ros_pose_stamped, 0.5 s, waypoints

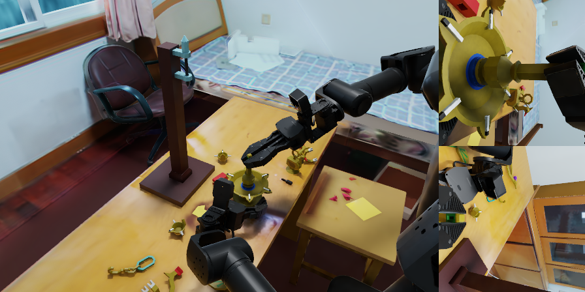R 458 -24 179, 51 75 -42, 83 -56 -1, 12. L 454 -41 33, 8 -93 -35, -100 -9 2, 91. Camera 149 592 760, 43 -66 -61, -84 -55 0
right_pose: {position: {x: 0.4579, y: -0.0237, z: 0.1794}, orientation: {x: -0.745, y: -0.392, z: -0.477, w: 0.255}}
right_gripper: {position: 0.0123}
left_pose: {position: {x: 0.4540, y: -0.0406, z: 0.0328}, orientation: {x: 0.610, y: -0.549, z: 0.416, w: 0.392}}
left_gripper: {position: 0.0912}

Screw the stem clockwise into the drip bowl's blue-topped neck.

right_pose: {position: {x: 0.4567, y: -0.0241, z: 0.1782}, orientation: {x: -0.806, y: -0.250, z: -0.512, w: 0.163}}
right_gripper: {position: 0.0072}
left_pose: {position: {x: 0.4535, y: -0.0408, z: 0.0328}, orientation: {x: 0.609, y: -0.550, z: 0.416, w: 0.392}}
left_gripper: {position: 0.0502}
